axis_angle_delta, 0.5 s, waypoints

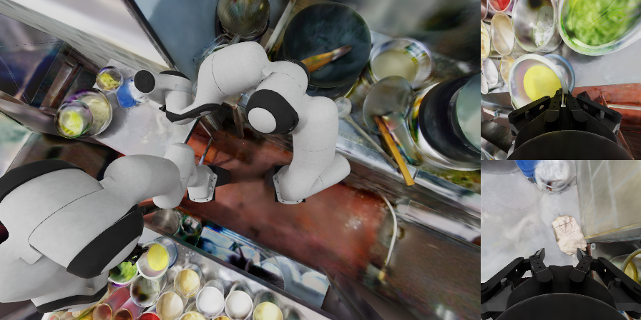R 392 379 137, 30 22 -93, 86 -49 16, 70. L -362 488 111, -21 -31 -92, 51 77 -38, 4. Camera -8 -32 864, 12 7 -99, 1 -100 -7

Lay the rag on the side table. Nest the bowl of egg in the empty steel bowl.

right position: -0.2 -3.5 1.8; rotation: -0.24 0.42 -0.88 1.2; gripper: 7.0
left position: -1.1 0.1 -3.0; rotation: 0.78 -0.62 0.12 0.4; gripper: 0.0
